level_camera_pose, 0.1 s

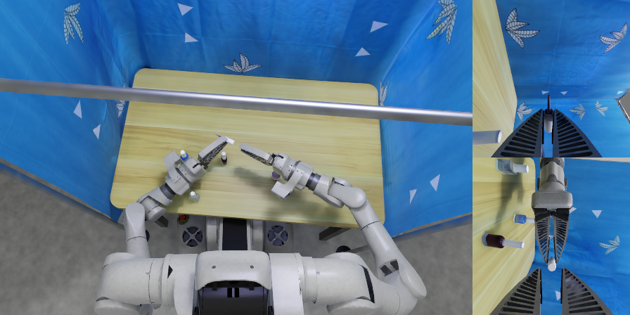R 27 1136 433, -87 9 49, -14 -99 -8, 31. L -47 1144 464, 74 -15 65, -14 -99 -7, 15. Camera 1299, 0 94 33, 100 0 0
R507784358413509549486401492031 L488786366574485565486401493015

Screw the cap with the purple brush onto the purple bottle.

R507784358413509549485401491033 L489786366575486565487401493000
